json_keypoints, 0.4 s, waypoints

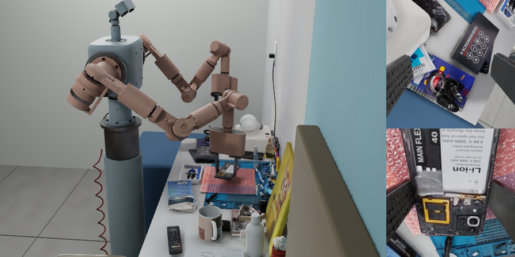R 482 -154 60, -1 -1 -100, 95 -31 0, 71. L 452 297 178, 1 -52 -85, -78 -54 32, 82. Camera 515 -1840 866, -10 93 -34, 99 10 0
{"right": {"points": [482.4, -152.3, 180.1, 438.1, -139.5, 60.3, 525.1, -167.5, 59.9]}, "left": {"points": [450.8, 359.2, 280.8, 412.6, 269.3, 194.4, 492.3, 324.1, 162.3]}}

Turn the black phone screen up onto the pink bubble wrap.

{"right": {"points": [460.5, -119.4, 186.5, 397.8, -81.9, 82.1, 480.7, -94.8, 63.1]}, "left": {"points": [450.9, 360.7, 283.5, 411.8, 271.3, 197.0, 493.2, 324.2, 165.7]}}
